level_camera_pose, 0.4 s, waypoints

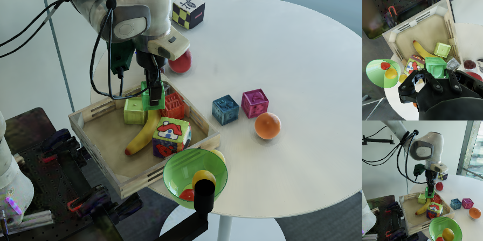R -73 889 876, -3 100 -3, -18 2 98, 49. Camera 1027, 0 75 66, 100 0 0
R482722469497600497482502598049

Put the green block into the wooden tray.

R456724462500600500482500598009
